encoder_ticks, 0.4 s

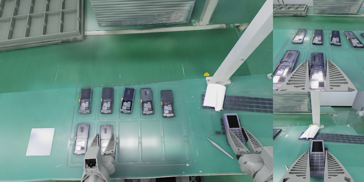R joints -111 -34 4 -135 48 -46 -24, 514 -266 41, 81 5 -58, 6 -100 -1, 50. L joints 111 20 -2 -142 -48 58 43, 474 257 28, 75 9 -65, 12 -99 0, 54. Camera 383 89 732, 39 7 -92, 5 -100 -5
785,1662,2099,515,2590,1519,1771,50,3309,2270,2028,436,1498,2714,2532,54

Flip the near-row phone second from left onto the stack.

785,1662,2099,515,2590,1519,1771,39,3310,2277,2036,453,1510,2694,2520,56
